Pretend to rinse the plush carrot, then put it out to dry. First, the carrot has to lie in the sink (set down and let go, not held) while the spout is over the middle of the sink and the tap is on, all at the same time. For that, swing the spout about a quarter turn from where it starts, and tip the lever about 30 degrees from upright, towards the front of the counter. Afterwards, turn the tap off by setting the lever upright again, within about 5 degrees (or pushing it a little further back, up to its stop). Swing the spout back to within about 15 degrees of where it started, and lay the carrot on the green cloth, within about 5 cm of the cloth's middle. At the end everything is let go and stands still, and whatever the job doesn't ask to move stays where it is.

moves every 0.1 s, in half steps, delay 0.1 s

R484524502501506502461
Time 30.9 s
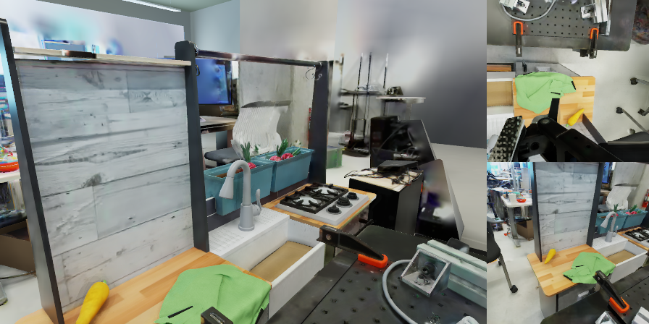C514 R517453348488595472442470424085e592387269

R466550506501510502461
R451572506501514502464
R453568501501514502473
R451572500501516502482
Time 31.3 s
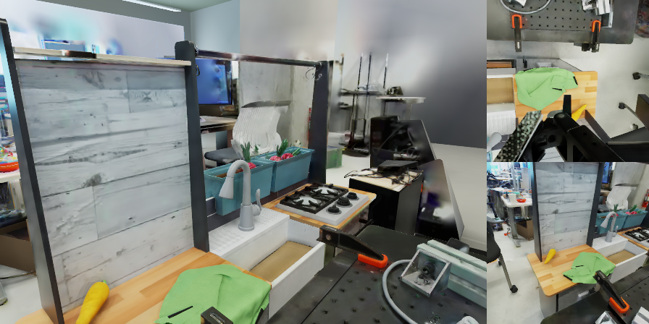C514 R513458350486595474440470426059e590387270

R448572498501518504491
R444578500501520504500
R456564496500516504500
R454568496499516503500
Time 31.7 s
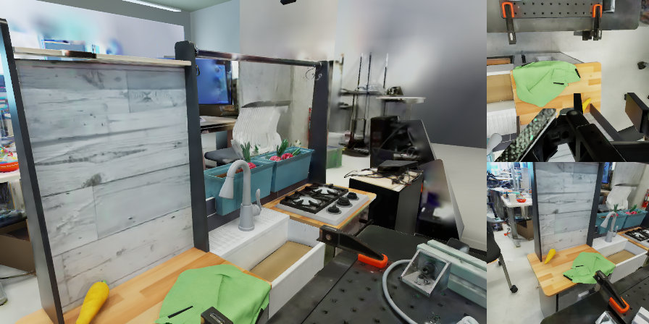C514 R506468352483596476436471429045e587386272

R450570498501518504500
R444576500501520504500
R454564496501516502500
R454566498499518503500
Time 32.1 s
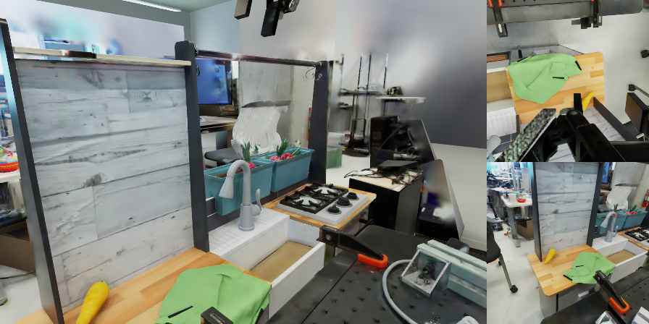C514 R499479353480595478431470434045e583385276

R451570500500518504500
R445576502501520504500
R454564498501516502500
R454568498501516502500
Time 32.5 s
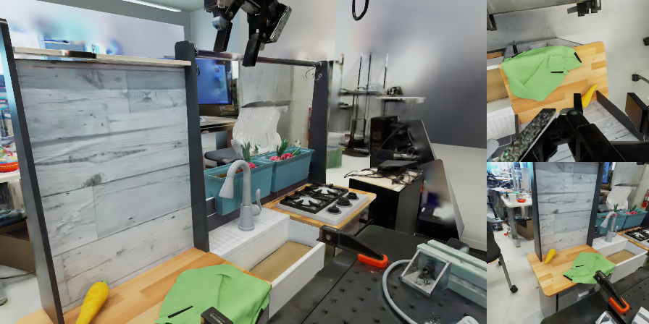C514 R493488354477595480427470438045e579385279

R451570500501518504500
R445576502501520504500
R457564499499518503500
R455568500499518503500
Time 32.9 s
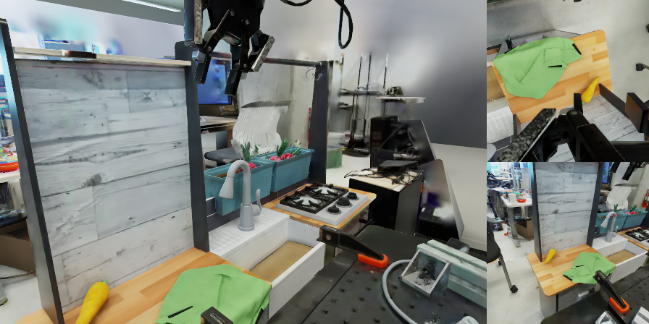C514 R485499355474595483423469444045e572385285

R452570503501518502500
R446576504501520504500
R455564500501516502500
R455568500501516502500
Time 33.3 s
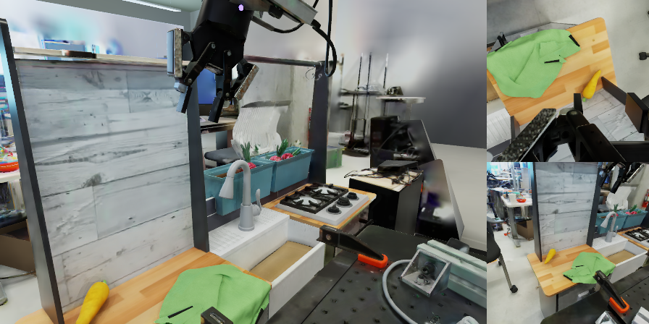C514 R478509356472595486420468450045e564386290

R452570503501518502500
R445574506501520504500
R451562506499516503500
R448566509499516503500
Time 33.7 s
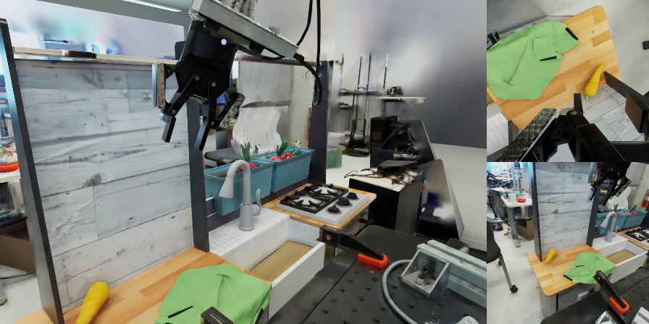C514 R472520356469595489417468455045e556389295

R445568512501516502500
R439576515501518504500
R448564509501514504500
R446568510501514504500
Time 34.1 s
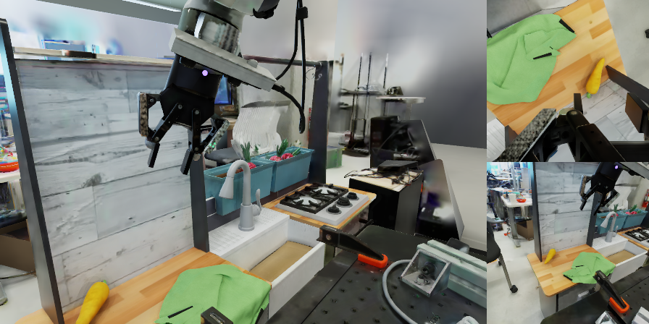C514 R466528357468594492414467461045e548392299

R443572513501514504500
R439576515501516504500
R449566511501512504500
R447570512503512503500
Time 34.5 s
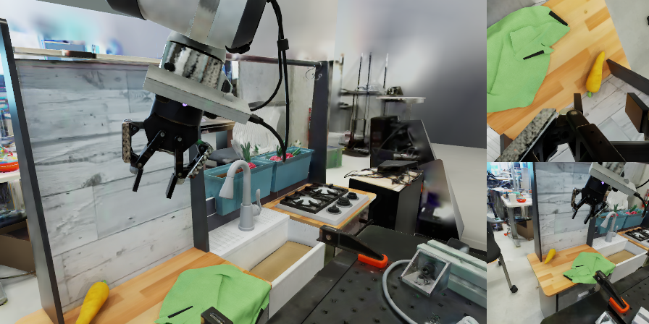C514 R458539358466594495411466469045e538399305

R445572512503512503500
R439578515504514505500
R449566513501512504500
R447572514501512504500
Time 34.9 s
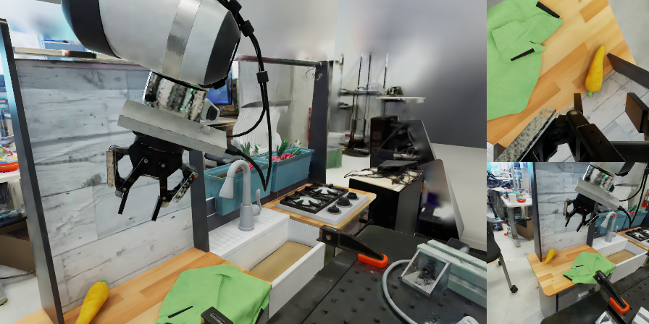C514 R451549359465594499410466475045e530406309

R446574516501514504500
R442576516504514505500
R449566513504512505500
R453562511501512504500
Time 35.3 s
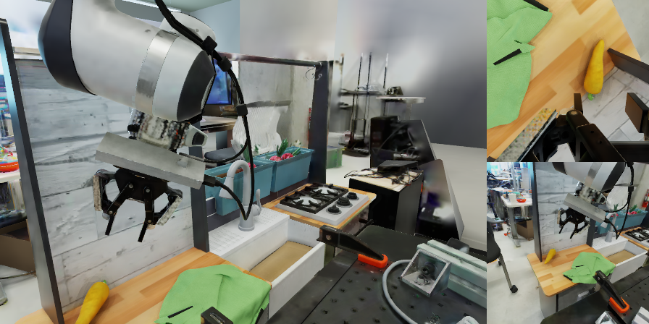C514 R445559361464593502408465480045e523415313

R459554511501510504500
R463546514501510504500
R468538510501510504500
R471532509501510504500
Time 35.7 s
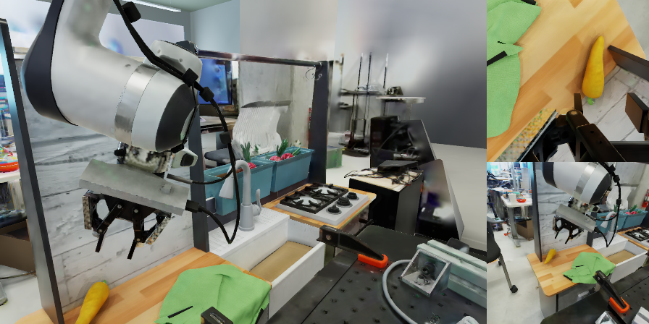C514 R440567362463593504408464484045e518423316

R476526505501508502500
R480522503501508502500
R482520503499508503500
R484518502499508503500
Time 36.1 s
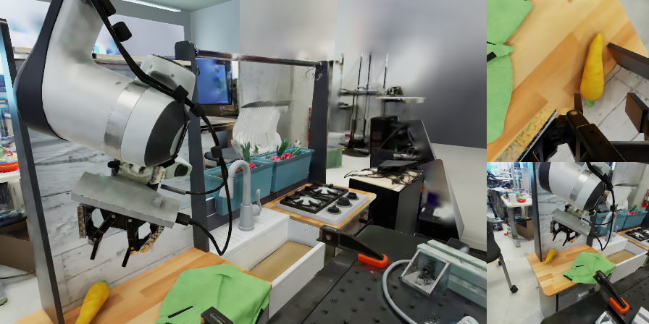C514 R437571363462592506408464485045e515427317

R484518502501508502500
R487516501501508502500
R489510500501506502500
R493506498
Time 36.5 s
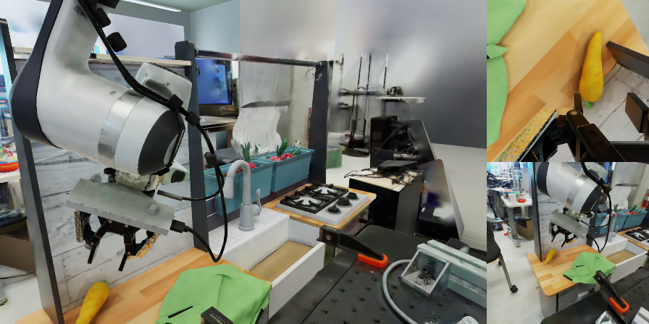C514 R435574363462592507408463487045e514430318

R496502500
hold
hold
hold
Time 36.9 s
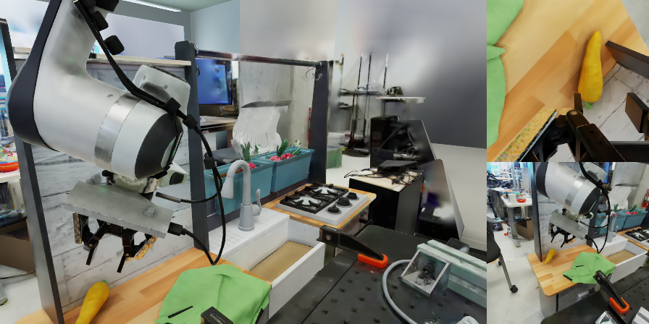C514 R434574363462592507408463487045e514430318

hold
hold
hold
hold
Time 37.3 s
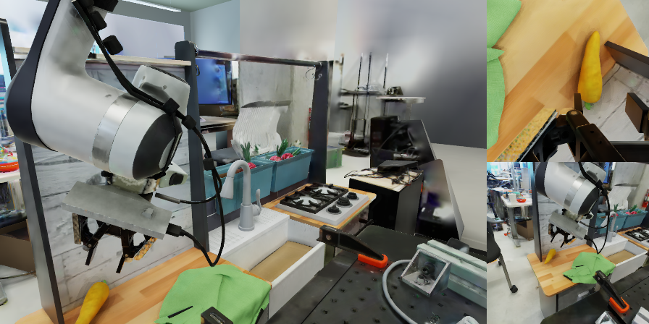C514 R434574363462592508408463488045e514431318

R489528506
R476554511502498499500
R473566513
R469576514504496499500
R466572513506496498500
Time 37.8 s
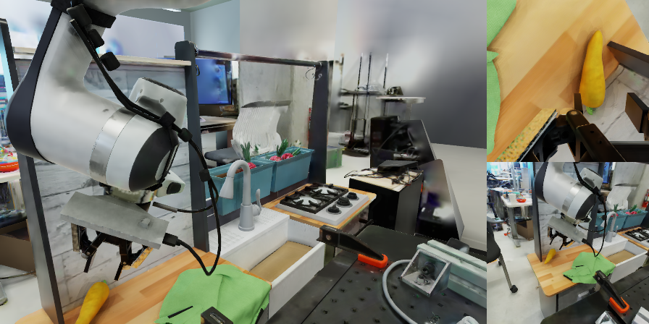C514 R432580364461592507408462489045e512436319

R466564513506494500500
R472548511506496500500
R476538511506496498500
R480532510506496498500
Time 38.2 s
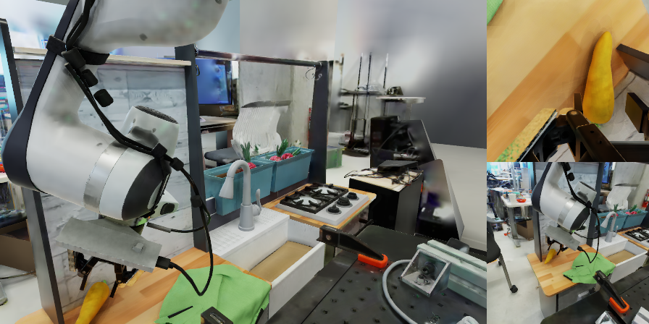C514 R429589365461592508408462489045e509445320

R482526509504496499500
R486524508504496499500
R490522508504496499500
R492522507503496497500
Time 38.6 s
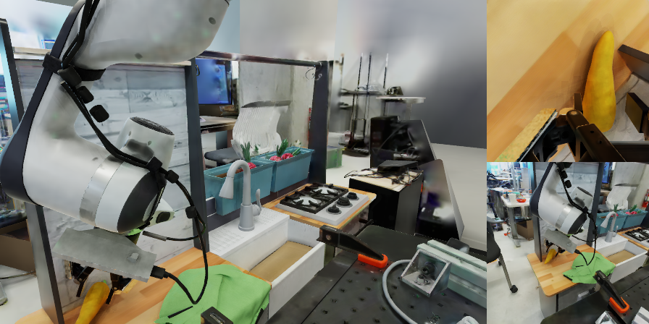C514 R427592365461592508408462488045e508449320

R491522505503496497500
R491520505503496497500
R493514503503496497500
R496508501503496497500
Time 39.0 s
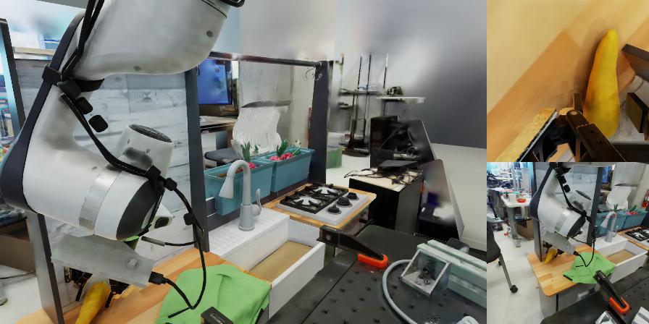C514 R426595366460591509408461489045e507452321

R499504503503496497500
R501502502503496497500
R501502502503496497500
R500502500503496497500
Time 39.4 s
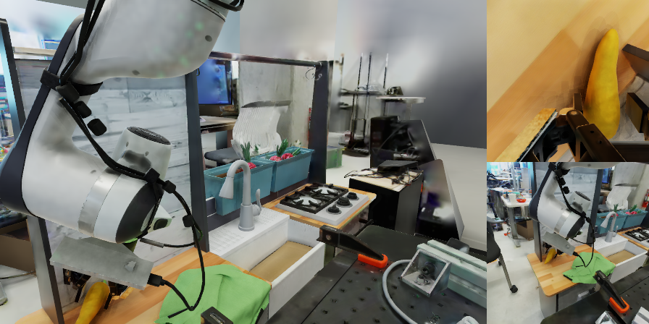C514 R425595366461591509408462488045e506453320

hold
hold
hold
hold
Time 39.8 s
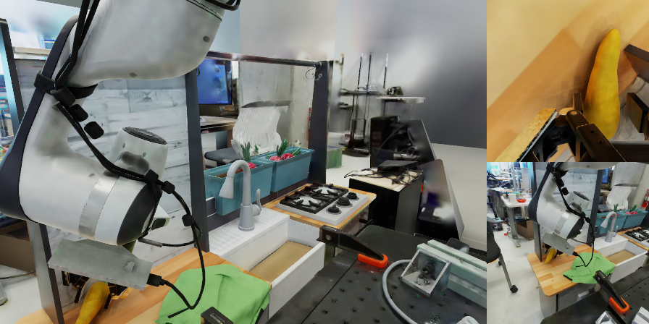C514 R425595366462592510408463486045e506453319

hold
hold
hold
hold
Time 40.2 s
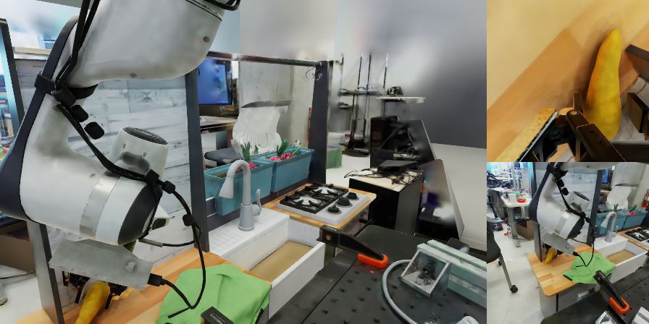C514 R425596366462592510408463486045e506453319

hold
R500500500498500501460
R501502502498500501460
R501502502498500501460
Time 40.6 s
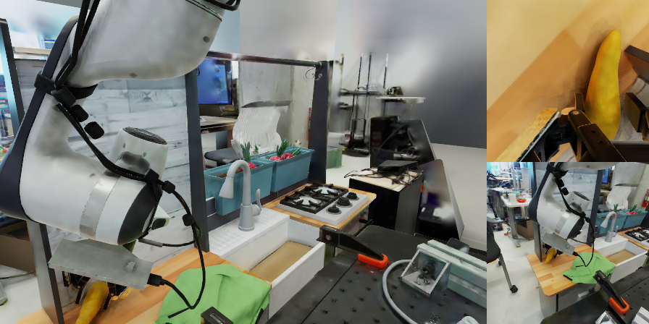C514 R425596366462592509408463486042e506453319

R501504502500500500466
R501504502500500500474
R501504502500500500474
R501502502500500500474
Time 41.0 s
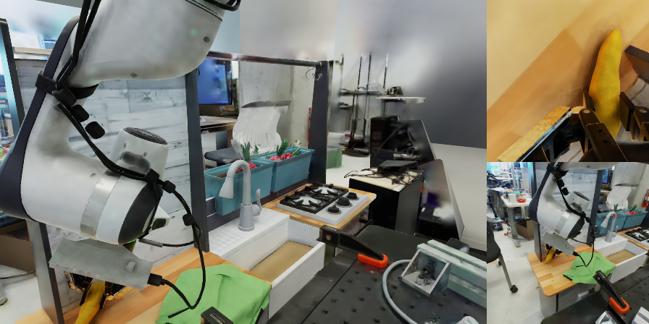C514 R425596366462592509408463486026e506453319

hold
R521490483
R543478467
R562466451
R579454438502494499490
R592436439503484497490
R602422446504474494490
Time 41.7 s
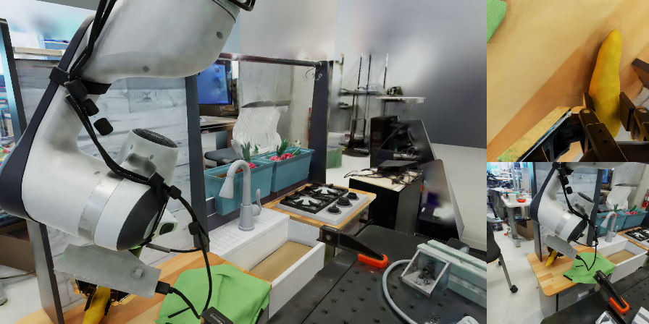C514 R430595361461591510408462487026e510450325

R608408459506462493490
R611398466510452492490
R588414473508462493490e563394508
R565436475506474493490
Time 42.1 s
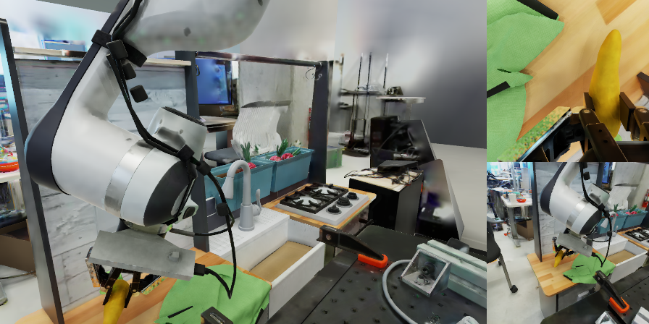C514 R442587358461592506411464473026e520441332

R539458472504484494490
R524472472503490497490
R517478477501492497490
R514482486
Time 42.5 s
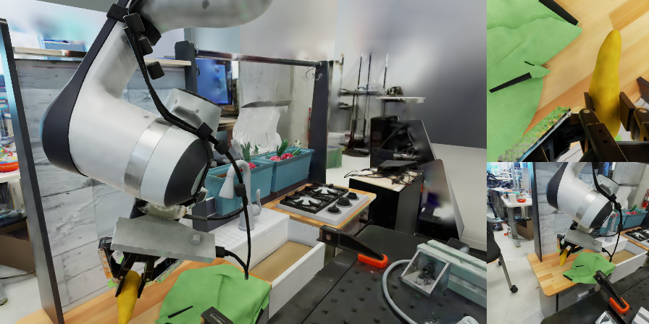C514 R447582355462593504412466466026e523434332

R511484496
R505490502
R501496504
hold
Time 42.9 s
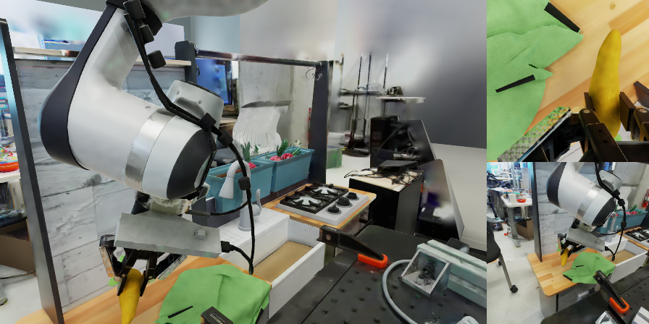C514 R448580354463593504413467464026e524432331

R498504501
R496504501
R496504501
R496504501
R496504501
R496504501
R496504501
R496504501
R515504518504484499490
R534502534506468498490
R553502550509454496490
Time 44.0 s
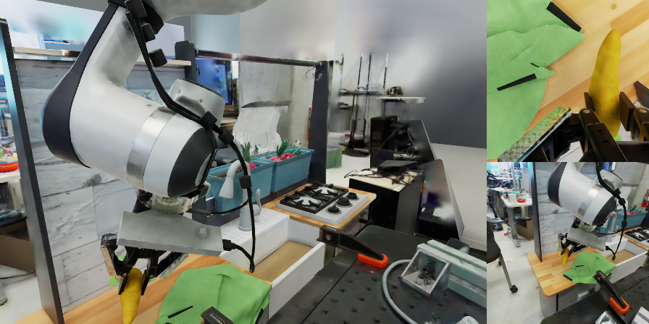C514 R449580355463593503414467461026e525431332

R570498561511448496490
R578494560511446494490
R580490553511444494490
R579486549512444493490
